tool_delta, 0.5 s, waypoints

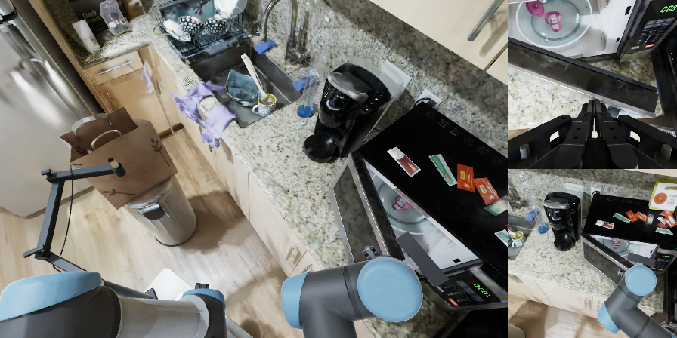R 294 635 110, 41 88 23, 48 0 -88, 1. Camera 917, 0 86 51, 100 0 0

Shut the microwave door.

R581526545500500500499
